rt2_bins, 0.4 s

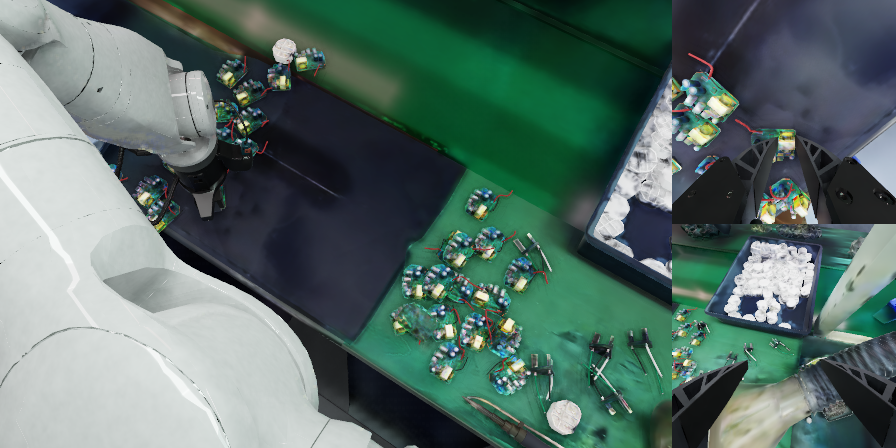R 357 -316 229, 53 14 -83, 25 -97 -1, 89. L 229 505 21, 0 0 -100, -72 -70 0, 31. Camera 39 141 805, 31 20 -93, 55 -83 0

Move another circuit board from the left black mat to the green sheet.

0 128 128 128 128 128 128 2 128 128 128 128 128 129 255
